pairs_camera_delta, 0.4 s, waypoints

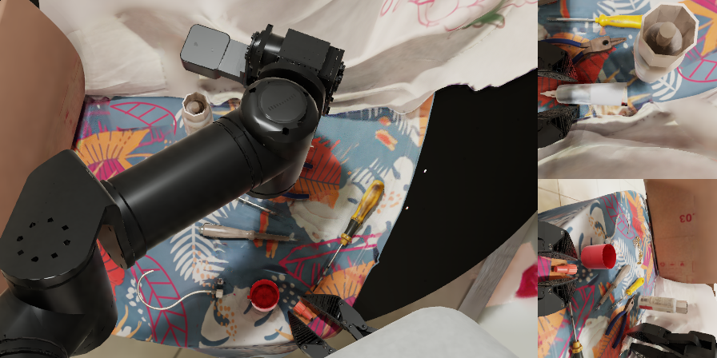R 42 165 1068, -70 -49 51, 65 -74 19, 21. L 18 -60 1120, -6 23 97, 35 -91 23, 31. Camera 1088, 0 -25 -97

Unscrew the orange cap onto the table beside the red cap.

R: position x=-1 y=+0 z=+0 rotation rx=+0.1 ry=-0.1 rz=+0.0 grip=+1 | L: position x=-1 y=+0 z=+0 rotation rx=+0.0 ry=+0.0 rz=-0.3 grip=+2
